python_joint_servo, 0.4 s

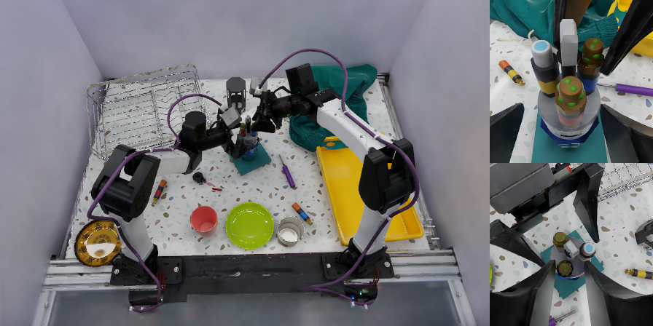R joints 24 105 89 -29 -47 -39, 384 -13 202, 14 87 -48, 99 -15 3, 32. L joints -25 105 51 39 37 10, 392 10 128, 44 -87 -21, -89 -45 -1, 83. Camera -178 23 961, 49 -1 -87, -3 -100 0
right.servo_j([0.411, 1.833, 1.557, -0.512, -0.816, -0.683])
right.gripper.move(0.032)
left.servo_j([-0.443, 1.833, 0.892, 0.682, 0.642, 0.176])
left.gripper.move(0.083)

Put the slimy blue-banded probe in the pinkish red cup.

right.servo_j([0.421, 1.850, 1.544, -0.521, -0.797, -0.683])
left.servo_j([-0.457, 1.845, 0.898, 0.694, 0.639, 0.164])
left.gripper.move(0.084)
